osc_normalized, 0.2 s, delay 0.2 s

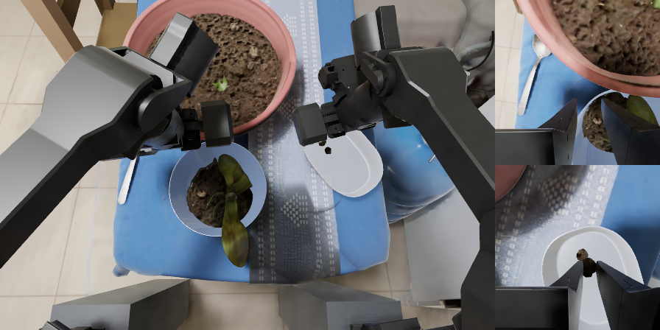R 386 -193 97, 20 7 -98, 28 -96 -1, 9. L 333 90 156, 24 6 -97, 15 -99 -3, 21. Camera 149 -16 632, 28 -3 -96, 0 -100 3

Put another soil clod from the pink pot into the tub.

[-0.063, -0.027, -0.121, 0.007, 0.007, 0.005, 1.00, 0.263, 0.017, -0.030, -0.009, -0.006, -0.243, 0.30]
